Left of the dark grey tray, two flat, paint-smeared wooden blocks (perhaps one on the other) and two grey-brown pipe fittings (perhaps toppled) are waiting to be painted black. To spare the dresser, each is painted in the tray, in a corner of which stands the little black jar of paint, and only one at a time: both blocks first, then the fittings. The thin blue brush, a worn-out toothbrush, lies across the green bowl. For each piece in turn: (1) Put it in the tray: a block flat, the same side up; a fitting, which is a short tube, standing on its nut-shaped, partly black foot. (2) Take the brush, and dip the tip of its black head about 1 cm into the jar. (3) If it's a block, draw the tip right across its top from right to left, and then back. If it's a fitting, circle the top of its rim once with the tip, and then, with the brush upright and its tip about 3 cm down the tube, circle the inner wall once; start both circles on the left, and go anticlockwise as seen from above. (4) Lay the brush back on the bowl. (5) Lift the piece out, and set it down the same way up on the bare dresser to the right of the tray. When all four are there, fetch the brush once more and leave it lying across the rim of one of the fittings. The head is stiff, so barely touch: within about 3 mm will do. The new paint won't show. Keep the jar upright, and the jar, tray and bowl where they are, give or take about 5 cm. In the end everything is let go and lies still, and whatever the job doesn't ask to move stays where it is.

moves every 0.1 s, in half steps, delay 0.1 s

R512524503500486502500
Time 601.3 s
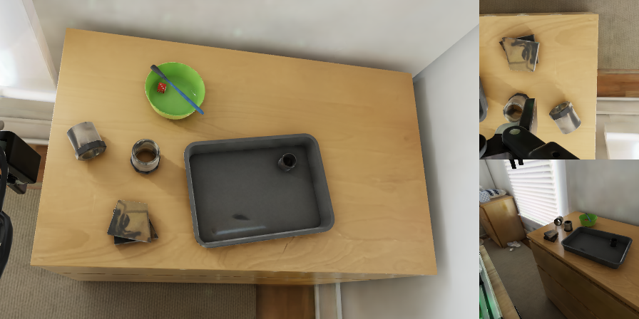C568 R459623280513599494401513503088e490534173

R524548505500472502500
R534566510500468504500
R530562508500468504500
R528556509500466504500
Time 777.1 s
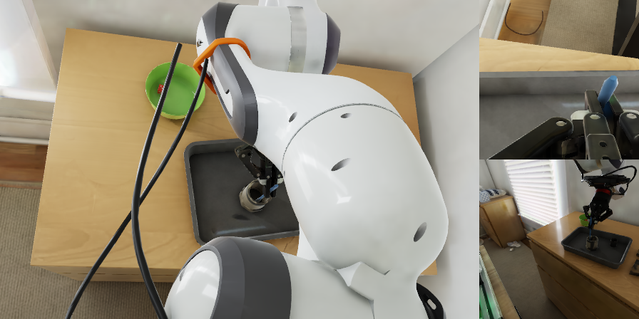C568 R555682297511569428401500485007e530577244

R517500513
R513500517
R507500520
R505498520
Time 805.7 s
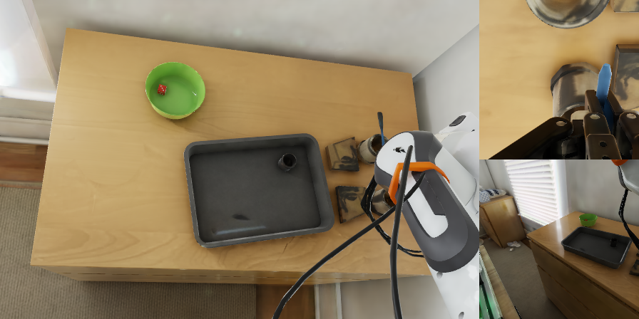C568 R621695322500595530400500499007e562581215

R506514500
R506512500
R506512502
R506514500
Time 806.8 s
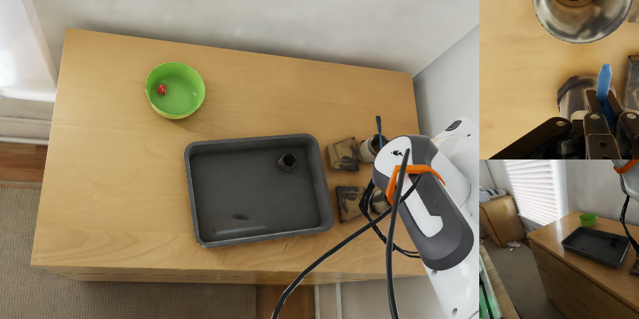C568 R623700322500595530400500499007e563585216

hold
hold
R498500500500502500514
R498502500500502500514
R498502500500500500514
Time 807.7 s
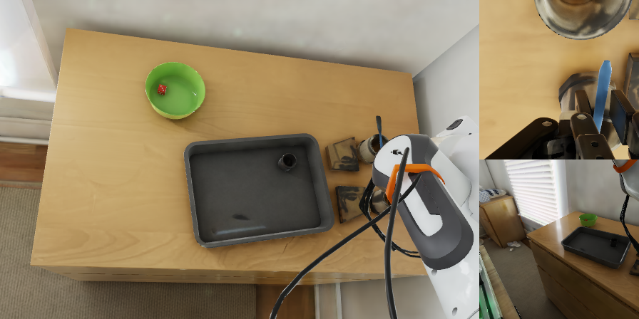C568 R623697322501595530400501500021e562583216

R495438490500500502540
R497446488500500502538
R497444486500500502529
R497464490500498502520
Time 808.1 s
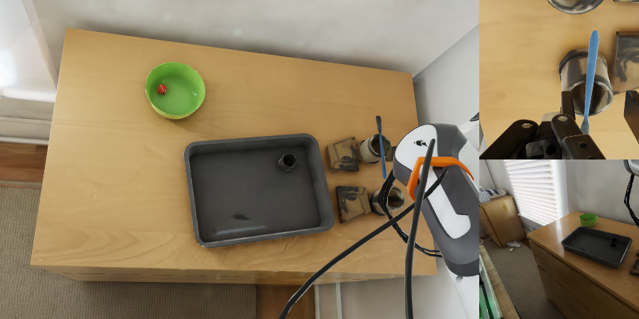C568 R623684320500596530400500500046e560576213

R496490496500498500511
R496510502
R500506504
R500498500
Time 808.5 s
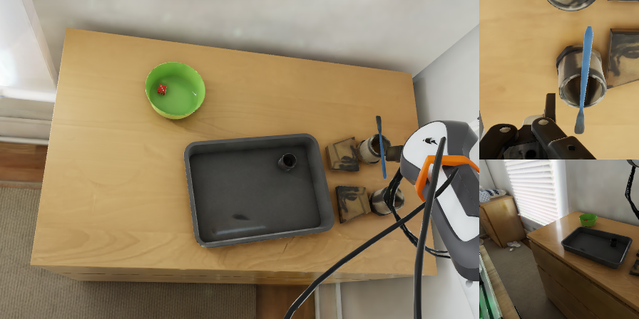C568 R623681319500595530400500499062e559573211

hold
hold
hold
hold
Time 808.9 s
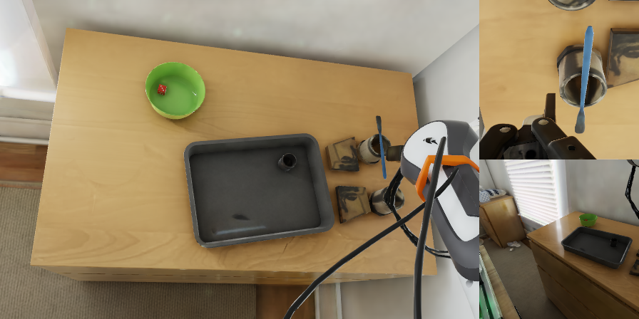C568 R623681319500596530400500499062e559573211

hold
hold
hold
hold
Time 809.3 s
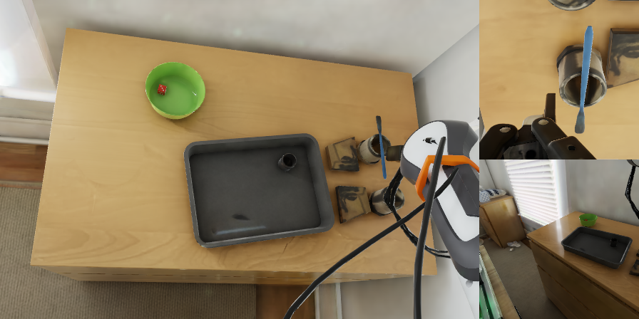C568 R623681319500596530400500499062e559573211

hold
hold
hold
hold
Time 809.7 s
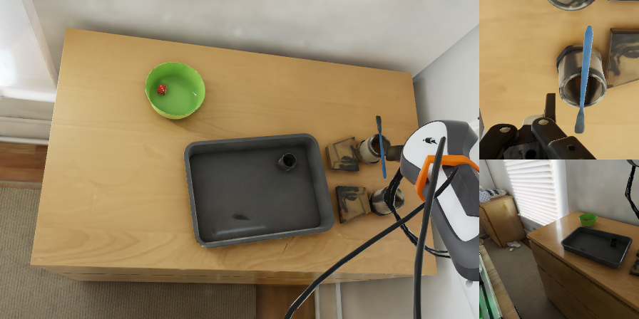C568 R623681319500596530400500499062e559573211

done
